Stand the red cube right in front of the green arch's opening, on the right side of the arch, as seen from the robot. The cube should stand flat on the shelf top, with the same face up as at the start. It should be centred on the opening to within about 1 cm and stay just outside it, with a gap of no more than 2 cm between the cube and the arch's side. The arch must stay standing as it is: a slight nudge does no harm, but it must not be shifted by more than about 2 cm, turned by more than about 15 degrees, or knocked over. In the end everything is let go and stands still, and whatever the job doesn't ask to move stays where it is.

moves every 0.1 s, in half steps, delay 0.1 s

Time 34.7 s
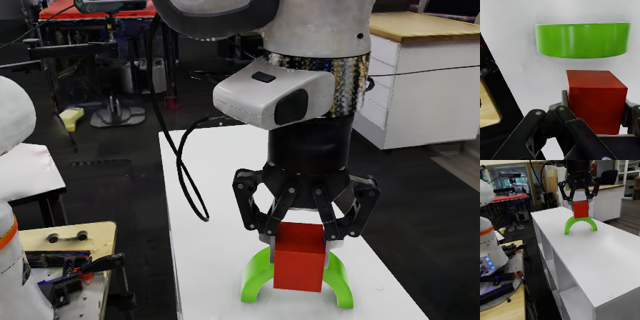C527 R516576334500600500599500488051e408468364

R506500497
hold
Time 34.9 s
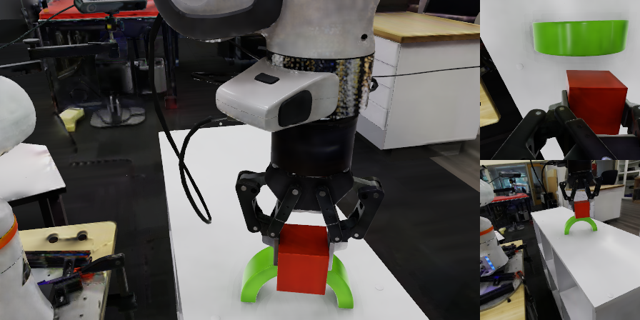C527 R517576333500600500599500488051e408468364

hold
hold
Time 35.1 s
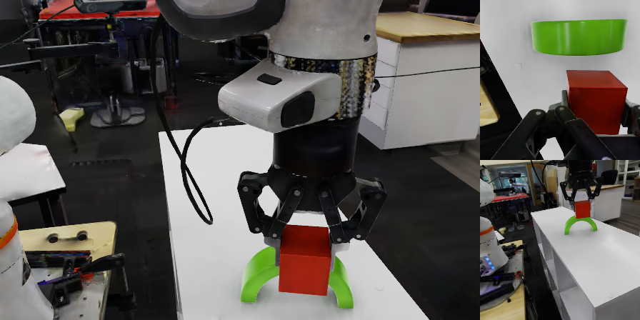C527 R517576333500600500599500488051e409468364

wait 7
R498528504500496500490
R499556506500492500490
R499576506500490500490
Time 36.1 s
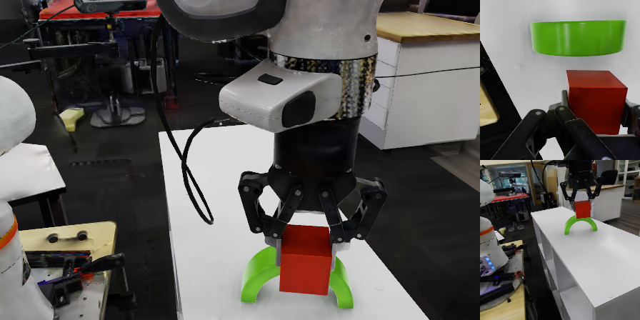C527 R518577334501600500599499489051e409468363

R496584504500492502490
R494578501500492502490
